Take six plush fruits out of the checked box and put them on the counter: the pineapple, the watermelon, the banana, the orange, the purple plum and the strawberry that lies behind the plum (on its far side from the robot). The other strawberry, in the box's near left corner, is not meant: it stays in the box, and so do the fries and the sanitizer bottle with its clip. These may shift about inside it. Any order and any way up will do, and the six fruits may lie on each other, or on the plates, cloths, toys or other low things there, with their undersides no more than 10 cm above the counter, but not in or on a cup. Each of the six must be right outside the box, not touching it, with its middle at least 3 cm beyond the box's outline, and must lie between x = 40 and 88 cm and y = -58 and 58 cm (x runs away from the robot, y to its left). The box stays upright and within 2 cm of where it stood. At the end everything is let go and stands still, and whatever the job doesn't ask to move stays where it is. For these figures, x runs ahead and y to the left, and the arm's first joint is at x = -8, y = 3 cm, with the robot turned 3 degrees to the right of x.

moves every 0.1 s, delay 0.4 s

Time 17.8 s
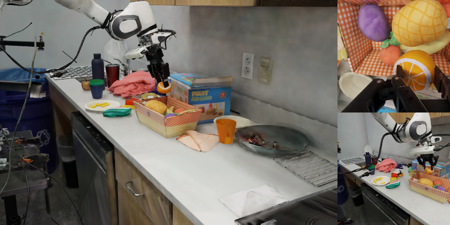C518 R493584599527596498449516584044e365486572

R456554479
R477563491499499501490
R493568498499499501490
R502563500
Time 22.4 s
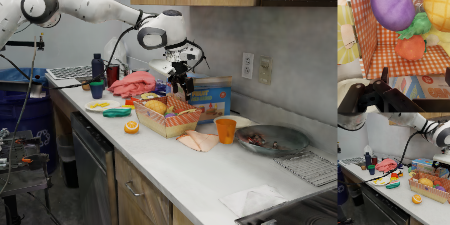C518 R515593591512596526445485582080e388506567

R501502499
R500499498
R499498498
R499498497
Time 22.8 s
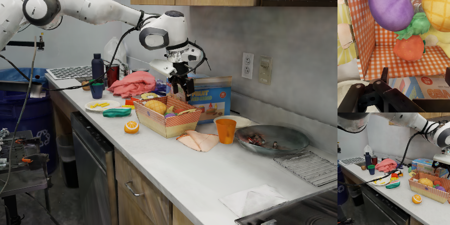C518 R515594592510596526445484582080e390508567

R498499497
R498499498
R498500499
R498500500
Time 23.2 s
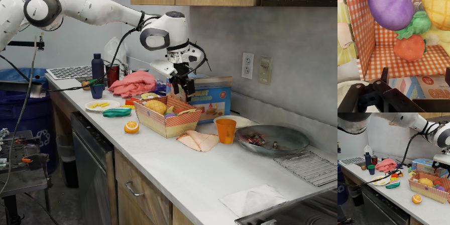C518 R515594592510596526445483582080e390509567

R498500500
R498500500
R499513503497499503500
R501526506495499506500
R502538508496499505500
R506546510497500503500
R507547509
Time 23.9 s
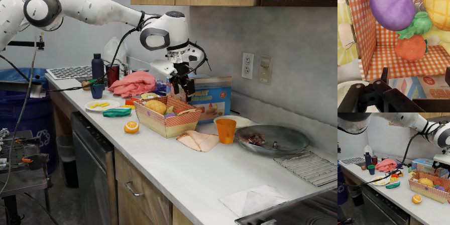C518 R515595591509596525445484582080e391510567

R508542508
R507527505
R505514503
R505505502501500497500
